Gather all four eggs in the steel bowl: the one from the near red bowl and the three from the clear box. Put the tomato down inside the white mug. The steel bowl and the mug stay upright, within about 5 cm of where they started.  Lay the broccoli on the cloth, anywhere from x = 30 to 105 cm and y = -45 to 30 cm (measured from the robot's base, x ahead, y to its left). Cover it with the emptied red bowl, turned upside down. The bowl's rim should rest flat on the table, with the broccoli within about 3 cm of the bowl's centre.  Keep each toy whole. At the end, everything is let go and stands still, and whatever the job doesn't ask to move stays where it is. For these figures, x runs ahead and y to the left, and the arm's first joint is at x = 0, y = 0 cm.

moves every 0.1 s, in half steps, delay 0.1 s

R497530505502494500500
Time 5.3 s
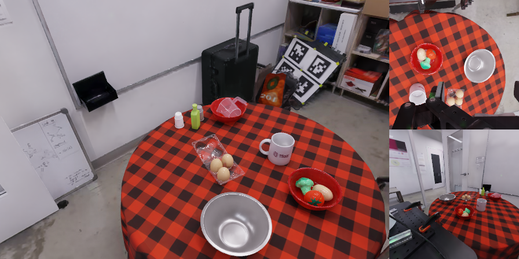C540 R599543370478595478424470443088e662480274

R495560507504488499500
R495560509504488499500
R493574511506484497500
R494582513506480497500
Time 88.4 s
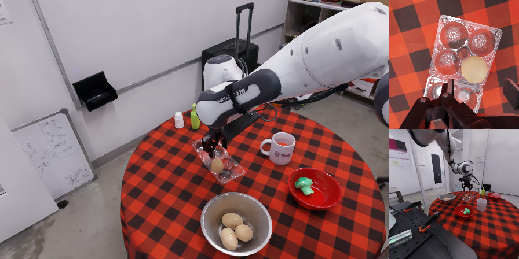C540 R513662417500600500428500431066e581542334

R502496498
R504500497
R504500497
R504500497
R503500495
R503500495
R503500495
R504500497
R504500497
hold
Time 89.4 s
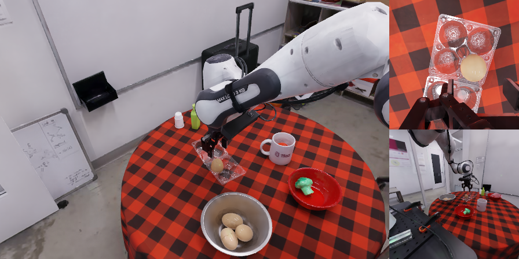C540 R513662417500600500427500431066e581542334

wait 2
R500496500
R500496500
R495514505
R489532510
R489550510
R489568512
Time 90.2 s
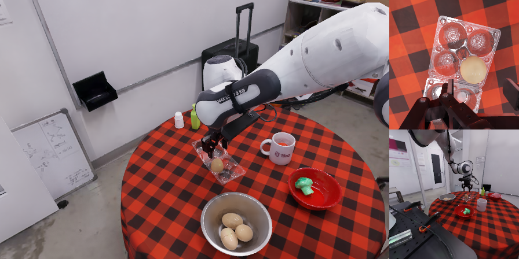C540 R514663416501600499427500431066e581543334

R488574514
R486572518
R483562521
R483552521
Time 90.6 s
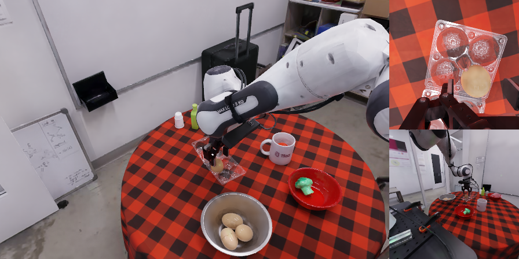C540 R515672415502600498427500431066e581548335

R486540516
R489532512
R489524510
R489518510
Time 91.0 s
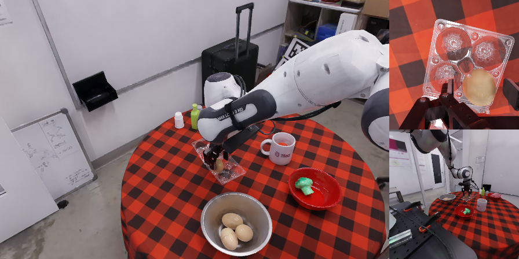C540 R515676415502600498427500431066e581551336

R489514512
R489514512
R489514512
R489514512
R491512509503500504460
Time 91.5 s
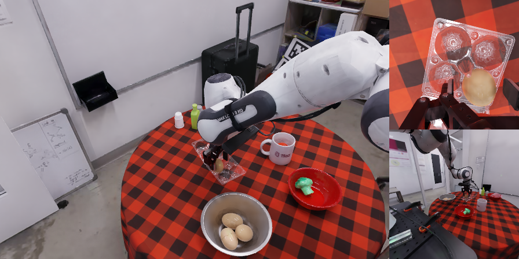C540 R515676415501600499428500431066e581552336

R491510507502500502460
R493506505500500502460
R495502505500500502460
R496502503500500500460
